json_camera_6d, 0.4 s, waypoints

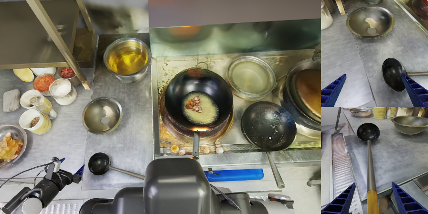R -19 367 1044, -87 -15 47, 34 -87 36, 69. L -416 265 990, 26 -45 85, 95 27 -15, 103. Camera 1186, 0 -42 -91
{"right": {"position": [-0.019, 0.367, 1.044], "rotation": [-0.351, -0.475, -0.807, 0.343, -0.867, 0.361], "gripper": 0.069}, "left": {"position": [-0.416, 0.265, 0.990], "rotation": [0.163, -0.850, -0.500, 0.952, 0.269, -0.148], "gripper": 0.103}}

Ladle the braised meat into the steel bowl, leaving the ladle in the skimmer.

{"right": {"position": [-0.019, 0.375, 1.059], "rotation": [-0.362, -0.466, -0.807, 0.318, -0.876, 0.363], "gripper": 0.041}, "left": {"position": [-0.416, 0.265, 0.990], "rotation": [0.163, -0.850, -0.500, 0.952, 0.269, -0.148], "gripper": 0.103}}
